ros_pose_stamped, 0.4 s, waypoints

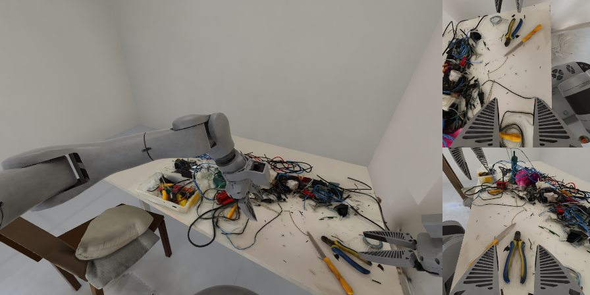R 211 -423 88, 52 56 -64, 73 -68 0, 79. L 307 -95 146, 9 -43 -90, -88 40 -28, 71. Base. Camera -118 24 617, 87 0 -49, 0 -100 0
right_pose: {position: {x: 0.2110, y: -0.4225, z: 0.0884}, orientation: {x: -0.831, y: -0.361, z: -0.387, w: 0.169}}
right_gripper: {position: 0.0787}
left_pose: {position: {x: 0.3073, y: -0.0954, z: 0.1455}, orientation: {x: 0.507, y: -0.832, z: 0.213, w: 0.078}}
left_gripper: {position: 0.0707}
base: {forward: 0.0000, left: 0.0000, turn_left: 0.000}

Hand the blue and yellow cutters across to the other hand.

right_pose: {position: {x: 0.2115, y: -0.4204, z: 0.0848}, orientation: {x: -0.831, y: -0.360, z: -0.389, w: 0.168}}
right_gripper: {position: 0.0792}
left_pose: {position: {x: 0.3076, y: -0.0952, z: 0.1457}, orientation: {x: 0.509, y: -0.831, z: 0.213, w: 0.076}}
left_gripper: {position: 0.0708}
base: {forward: 0.0018, left: -0.0009, turn_left: 0.001}
